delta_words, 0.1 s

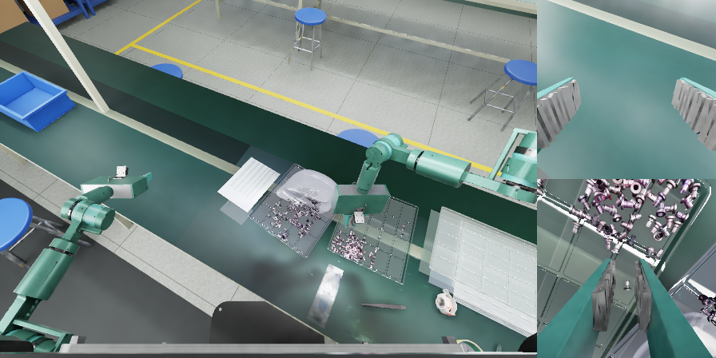R 279 804 358, -1 98 -21, -100 -1 -1, 17. L -457 738 501, 2 65 76, 100 -2 -1, 80. Base. Camera 842, 0 83 56, 100 0 0

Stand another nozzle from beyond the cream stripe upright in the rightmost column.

R right 1 down 6 away 3 ccw 1 close 2 L right 0 B500500500
